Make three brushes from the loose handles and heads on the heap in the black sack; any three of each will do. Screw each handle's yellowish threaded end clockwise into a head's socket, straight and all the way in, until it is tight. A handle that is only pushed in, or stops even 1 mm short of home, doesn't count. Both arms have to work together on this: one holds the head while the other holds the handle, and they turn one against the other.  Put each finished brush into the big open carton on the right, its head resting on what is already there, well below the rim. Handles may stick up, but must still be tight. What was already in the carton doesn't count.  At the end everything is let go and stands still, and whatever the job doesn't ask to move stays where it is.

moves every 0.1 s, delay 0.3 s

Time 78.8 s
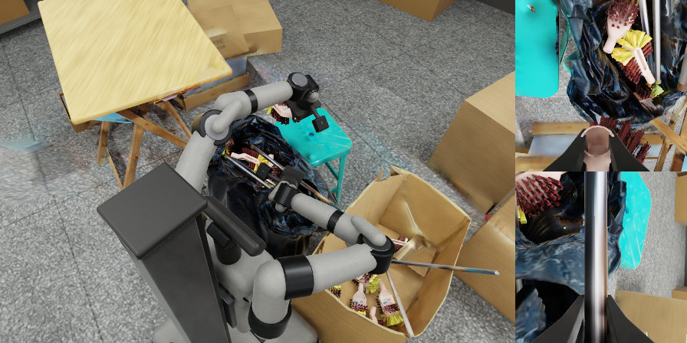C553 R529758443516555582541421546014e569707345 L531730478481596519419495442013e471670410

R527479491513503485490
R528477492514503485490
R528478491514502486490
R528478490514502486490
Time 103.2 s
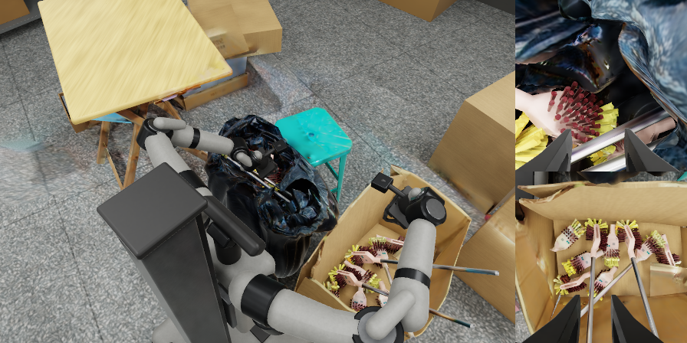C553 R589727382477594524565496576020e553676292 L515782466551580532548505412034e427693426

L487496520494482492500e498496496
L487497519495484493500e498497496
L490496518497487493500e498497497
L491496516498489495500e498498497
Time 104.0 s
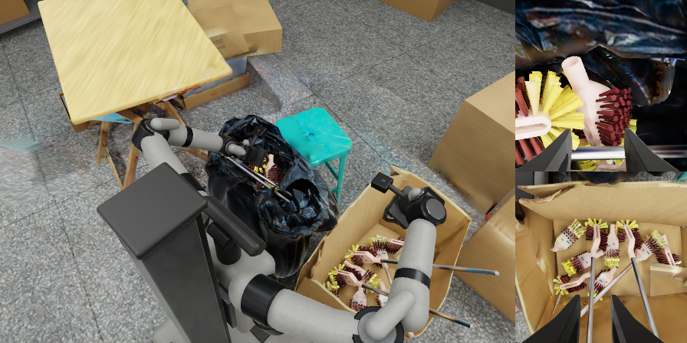C553 R589727382477594524565496576020e553676292 L506782477551576540578478442034e426691424

L500498503
L500499502
L499499502
L499500502
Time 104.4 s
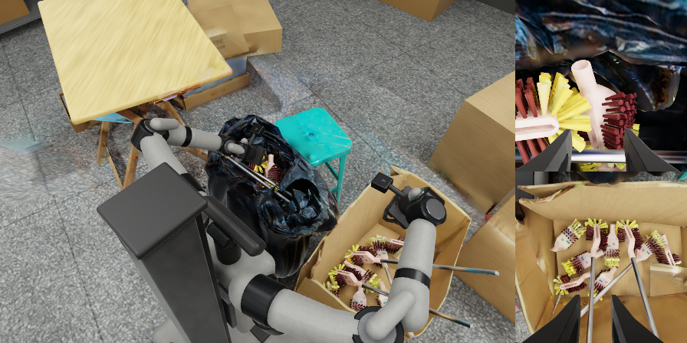C553 R589727382477594524565496576020e553676292 L505781479551576541580476445034e425691423

L499500502
hold
hold
hold
L503502506499501502500
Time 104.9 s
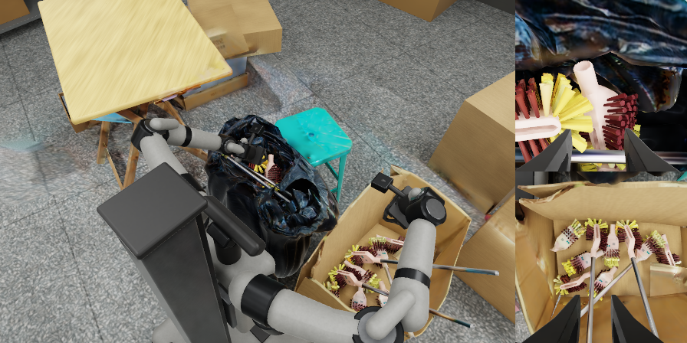C553 R589727382477594524565496576020e553676292 L504781479551576541580476445034e426691424

L505505510497503504500
L507506511495504505500
L509508508494505504500
L508509508494505504500
L508509508495505505500
L508508508495505505500
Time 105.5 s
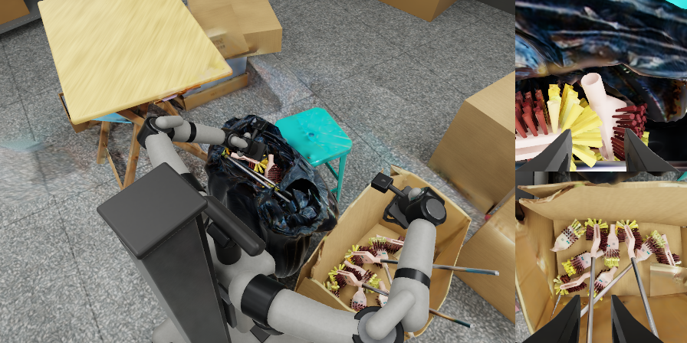C553 R589727382477594524565496576020e553676292 L506782484548580537580479444034e430692426

L509508508495505505500
L508510507495504504500
L508512506496504503500
L507513505496504504500
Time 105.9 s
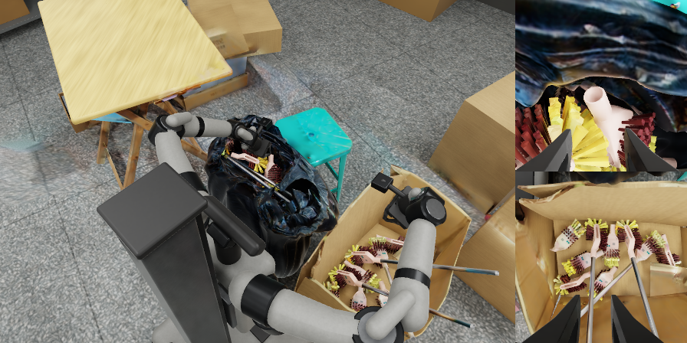C553 R589727382477594524565496576020e553676292 L508785488544585530578480441034e436694430

L505510503497503503500
L506509501
L505511500
L504512501
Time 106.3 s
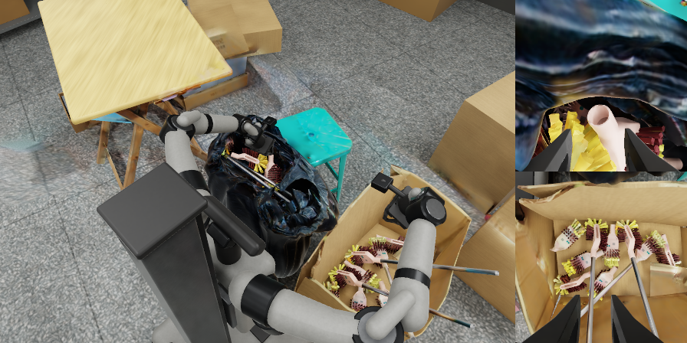C553 R589727382477594524565496576020e553676292 L511789492541588523577480439034e443697433

L504509501
L505507501
L505507502
L505507502
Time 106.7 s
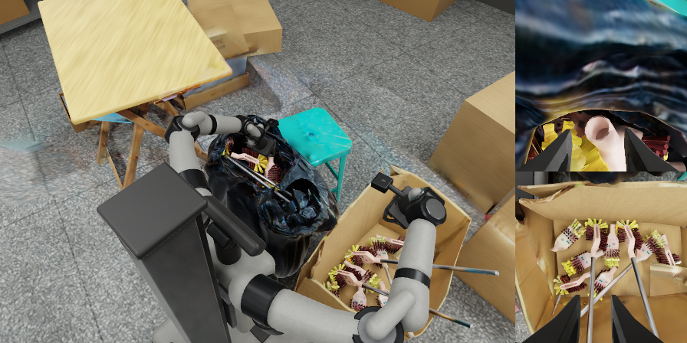C553 R589727382477594524565496576020e553676292 L512792492540589522577480439034e445699434

L504507501
L502504500
L502503498502500499492
L503502496503500498492
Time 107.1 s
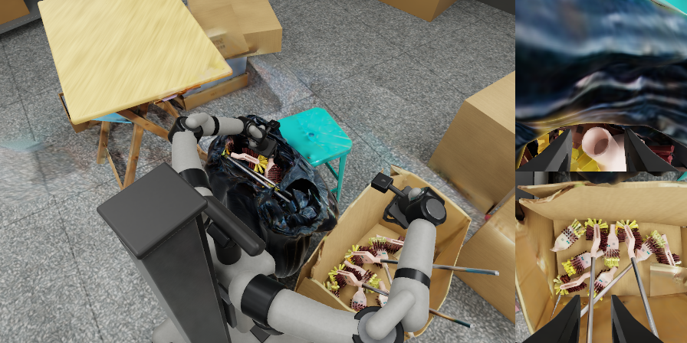C553 R589727382477594524565496576020e553676292 L514795493540589522577480439034e447701435

L503501493502500498494
L500502494502500499500
L500501496503500499500
L501501495503500499500
